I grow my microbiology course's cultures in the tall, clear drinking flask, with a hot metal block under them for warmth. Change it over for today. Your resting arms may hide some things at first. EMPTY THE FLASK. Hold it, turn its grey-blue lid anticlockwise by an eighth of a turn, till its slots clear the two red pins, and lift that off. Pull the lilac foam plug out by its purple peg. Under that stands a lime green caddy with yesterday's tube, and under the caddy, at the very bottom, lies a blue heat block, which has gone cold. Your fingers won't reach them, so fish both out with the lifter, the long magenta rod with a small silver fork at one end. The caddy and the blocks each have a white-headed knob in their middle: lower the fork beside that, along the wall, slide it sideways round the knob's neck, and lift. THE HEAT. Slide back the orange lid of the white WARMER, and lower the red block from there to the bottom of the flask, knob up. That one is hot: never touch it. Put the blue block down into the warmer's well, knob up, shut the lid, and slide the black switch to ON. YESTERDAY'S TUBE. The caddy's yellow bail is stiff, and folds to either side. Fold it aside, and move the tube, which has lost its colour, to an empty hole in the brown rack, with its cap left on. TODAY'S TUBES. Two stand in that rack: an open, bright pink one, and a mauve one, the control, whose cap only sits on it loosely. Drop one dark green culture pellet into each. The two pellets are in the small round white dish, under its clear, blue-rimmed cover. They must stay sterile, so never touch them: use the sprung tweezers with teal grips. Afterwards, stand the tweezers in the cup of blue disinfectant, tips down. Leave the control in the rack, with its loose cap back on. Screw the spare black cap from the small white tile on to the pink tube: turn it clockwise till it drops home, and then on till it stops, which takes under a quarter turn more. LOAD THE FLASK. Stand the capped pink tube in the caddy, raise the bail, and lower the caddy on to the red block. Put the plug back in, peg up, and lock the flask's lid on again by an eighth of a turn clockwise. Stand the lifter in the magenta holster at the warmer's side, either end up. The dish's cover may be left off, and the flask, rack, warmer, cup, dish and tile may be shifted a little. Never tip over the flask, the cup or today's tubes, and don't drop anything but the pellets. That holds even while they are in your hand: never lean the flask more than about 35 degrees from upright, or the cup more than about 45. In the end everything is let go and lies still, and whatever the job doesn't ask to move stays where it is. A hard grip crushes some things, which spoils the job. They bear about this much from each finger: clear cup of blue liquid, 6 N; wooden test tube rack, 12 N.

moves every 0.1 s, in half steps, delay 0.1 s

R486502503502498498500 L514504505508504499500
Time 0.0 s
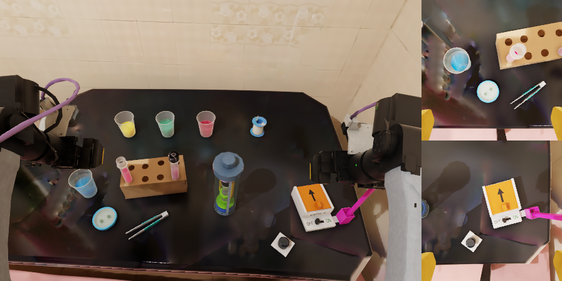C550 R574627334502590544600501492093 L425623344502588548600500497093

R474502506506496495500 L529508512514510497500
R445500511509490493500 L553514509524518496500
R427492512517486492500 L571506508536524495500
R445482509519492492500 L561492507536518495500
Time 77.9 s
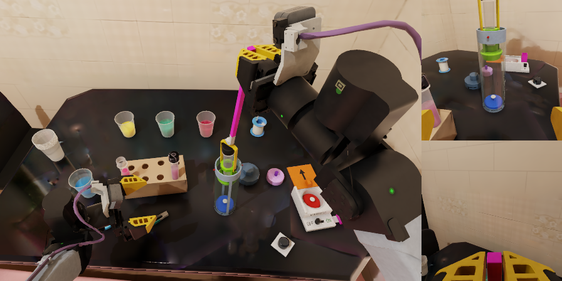C550 R517552344454488588589499546010 L466650331593502537537501407093

R515432485501502506492
R515434487501502506492
R515442491499502506492
R512464495496502504492
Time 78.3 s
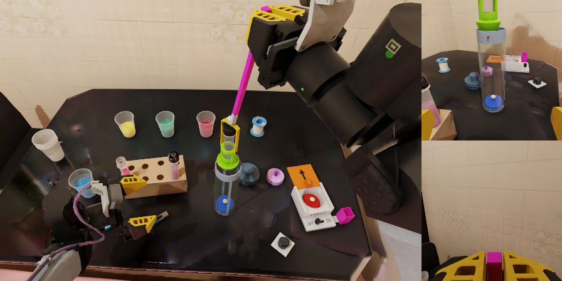C550 R519536340454480587589499546010 L466650331593502537537501407093

R506482501494502503492
R501508508490502501492
R499520510490506499492
R493530507488508499492
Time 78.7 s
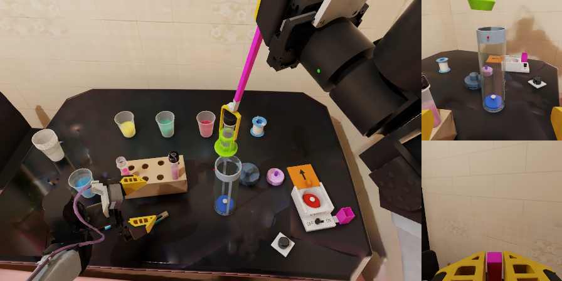C550 R520532338454479586589499546010 L466650331593502537537501407093

R486530499490510497492
R481522486492514501492
R482510473496518502492
R480504454500522502492
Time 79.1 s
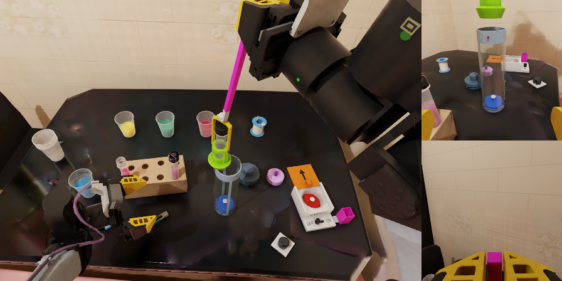C550 R512535335453482586588500548010 L466650331593502537537501407093

R483500445500524504492
R501496460503526506492
R503504470503526508492
R496516472501526508492
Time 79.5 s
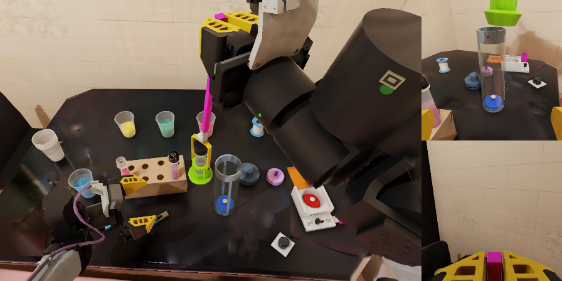C550 R504536326454483587589499546010 L466650331593502537537501407093

R494516472499520506492
R490524477499518508492
R492536483497516508492
R491540485497512506492
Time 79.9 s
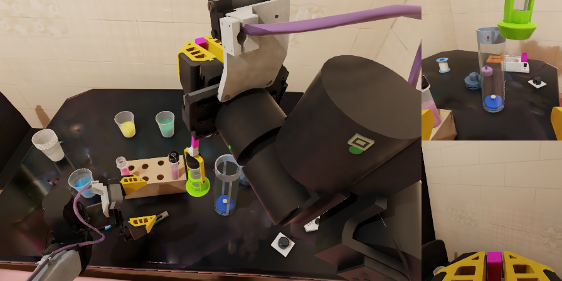C550 R497542319456485589590499544010 L466650331593502537537501407093

R493548493495510506492
R496556500495508508492
R498560500493506509492
R501566508493504509492
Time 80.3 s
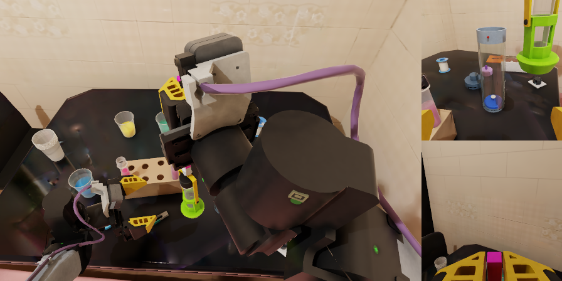C550 R493552318457489590590497543010 L466650331593502537537501407093

R505568516491504511492
R510578523491506511492
R514552521493506511492
R512554523493506511492
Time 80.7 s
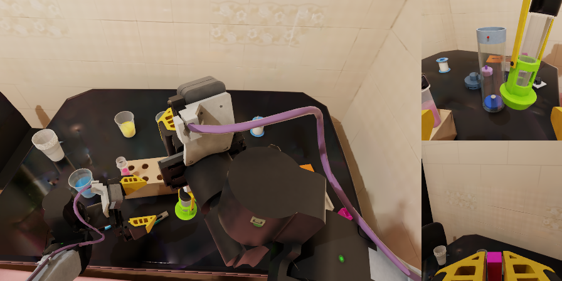C550 R491565320458494591591497542010 L466650331593502537537501407093

R510560521493502511492
R508574521491502509492
R504580522491502507492
R502578522491502509492
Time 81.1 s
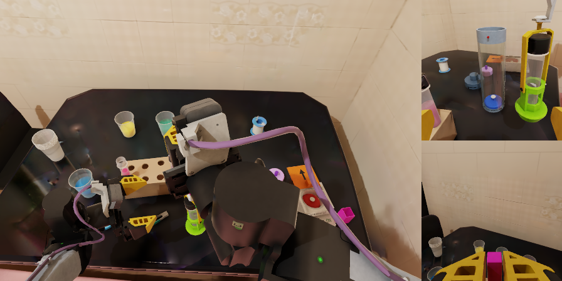C550 R491576323459498591591497541010 L466650331593502537537501407093

R506560520493502509492
R508556519493502507492
R510548517495502508492
R511540515497502508492
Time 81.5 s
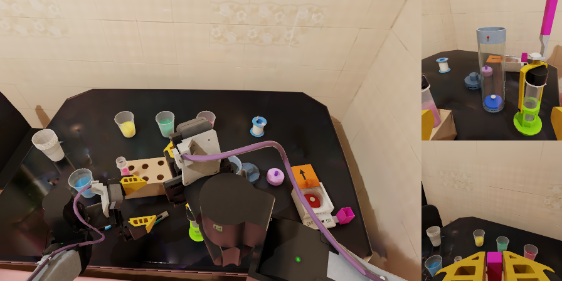C550 R490587325459503591591497541010 L466650331593502537537501407093

R511530511497504508492
R513518509499504508492
R515510509499504508492
R515508509499504508492
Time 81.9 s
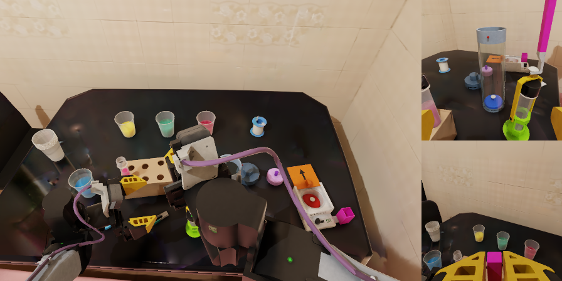C550 R489591326459505591591496541010 L466650331593502537537501407093

R511510509499504506492
R507516511498504504492
R501522514496504502492
R497528514496504500492
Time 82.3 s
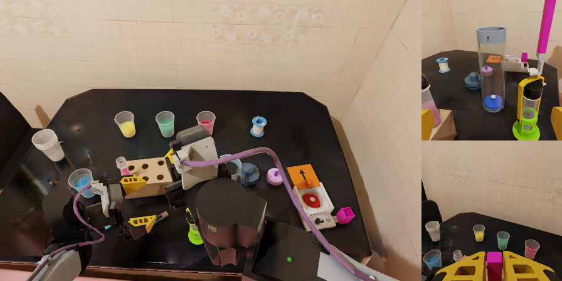C550 R489591326459505591591497542010 L466650331593502537537501407093

R497526514496504500492
R495530516496504498492
R493532517496504498492
R493532517496506498492
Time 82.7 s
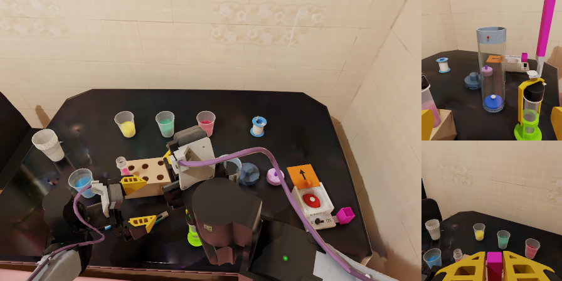C550 R488592326458506591591496542010 L466650331593502537537501407093

R493534517496506498492
R493534517496506498492
R495528514496504500492
R499524512
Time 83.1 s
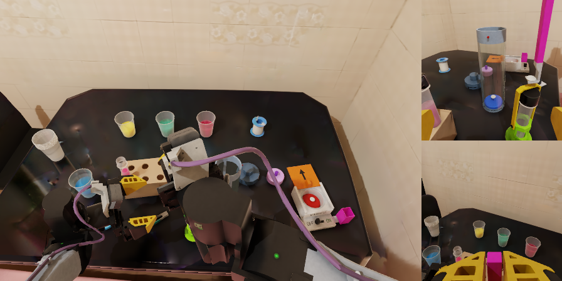C550 R486595327459508591591494542010 L466650331593502537537501407093

R503522512
R505520512
R505520512
R505520512496506502492
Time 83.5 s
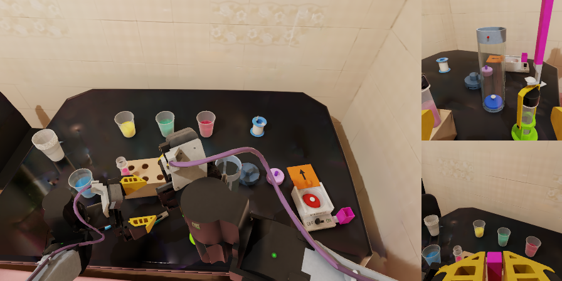C550 R486595328459508591591494542010 L466650331593502537537501407093

R505518510
R503512506
R500510504
R500506502
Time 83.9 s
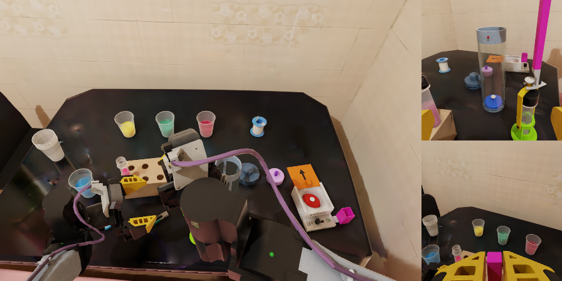C550 R486597328460509591591496541010 L466650331593502537537501407093

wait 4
R508498499
R514496497502500500492
R515496485502496502492
R514494473502492504492
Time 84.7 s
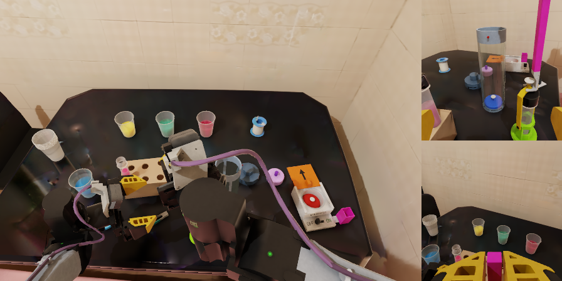C550 R486597329460508591591497540010 L466650331593502537537501407093

R519496464502492502492
R517496464502490502492
R511496467502490502492
R512496471502492502492
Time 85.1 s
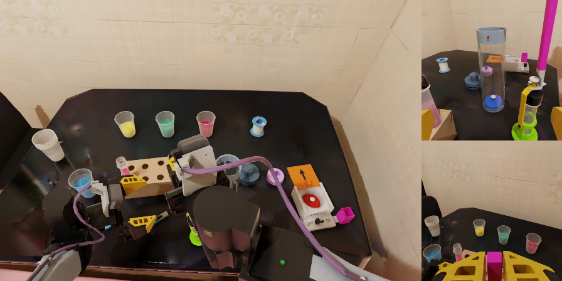C550 R490597326458507591591498542010 L466650331593502537537501407093

R510496473502492502492
R510496471502492500492
R510496473502492500492
R512496475502492500492
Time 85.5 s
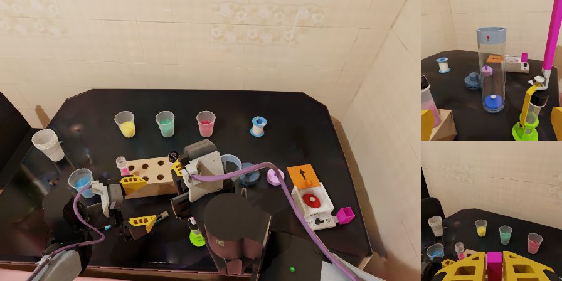C550 R491597323457505590590499544010 L466650331593502537537501407093

R514496477502494500492
R510496479
R504496482
R505496486
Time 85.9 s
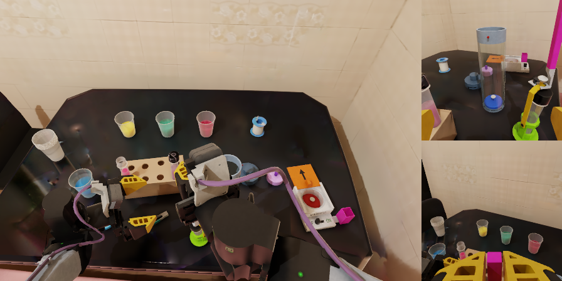C550 R492597322456505590590500544010 L466650331593502537537501407093

R505496486
R505498490
R503500494
R502504498
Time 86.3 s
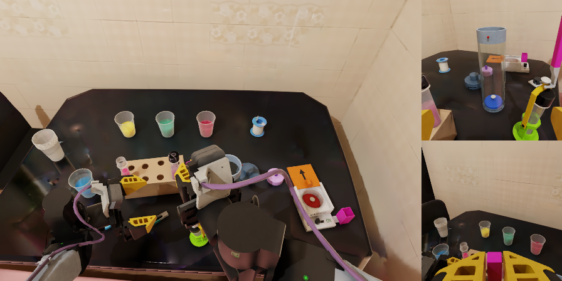C550 R493596321454503589589501546010 L466650331593502537537501407093

R498508500
R498506500
hold
hold
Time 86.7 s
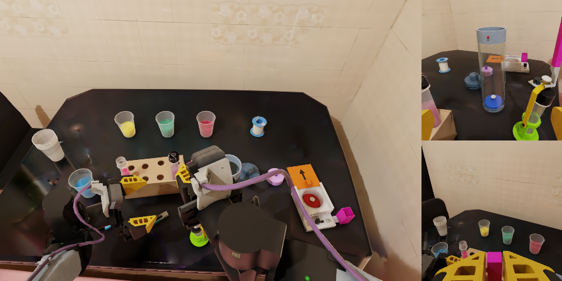C550 R493596321454504589589499546010 L466650331593502537537501407093

hold
hold
hold
hold
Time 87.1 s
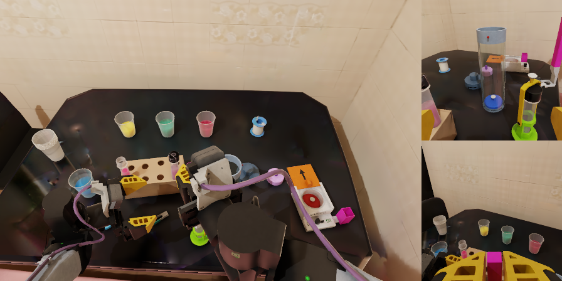C550 R493596321454504589589499546010 L466650331593502537537501407093

hold
hold
R502482500500502500492
R506462499500504500492
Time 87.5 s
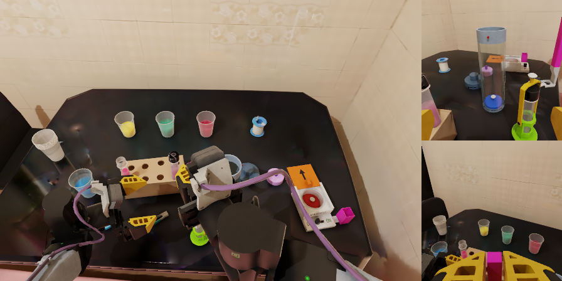C550 R493597321454505589589499546010 L466650331593502537537501407093

R508440497
R510418495
R516414501500502504492
R519420506500500500492
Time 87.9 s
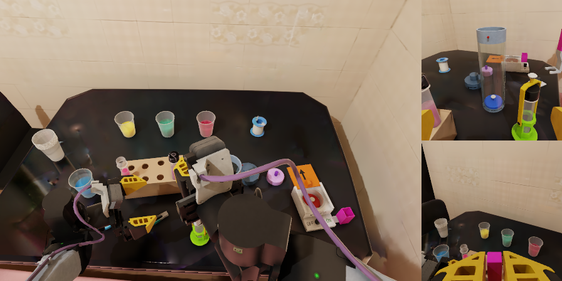C550 R493587319454504589589500546010 L466650331593502537537501407093

R528420528500494498492
R536418547500490496492
R548418572502494498492
R547424580502496500492
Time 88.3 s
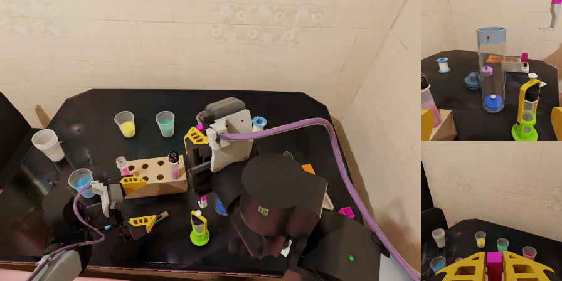C550 R501572327457502590590501543010 L466650331593502537537501407093

R537458579500494498492
R528486572498492496492
R519502559495490494492
R509496537498488498492
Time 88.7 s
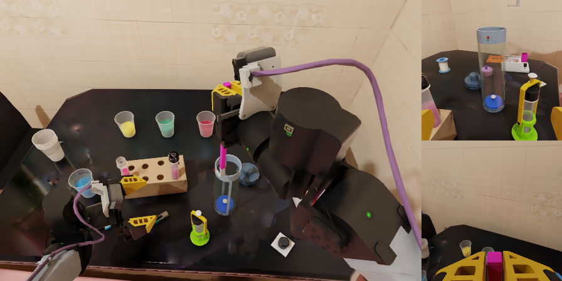C550 R509570341460505592592499540010 L466650331593502537537501407093

R508488527504488504492
R512484523506488505492
R516484527509492507492
R512486527511492507492
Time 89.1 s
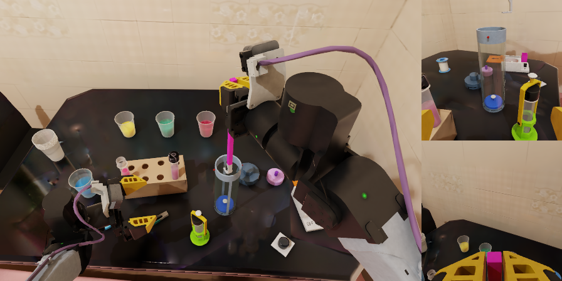C550 R512571346458507590591500542010 L466650331593502537537501407093

R506484522511492507492
R503482516511492507492
R505480512511494507492
R505486512510496505492
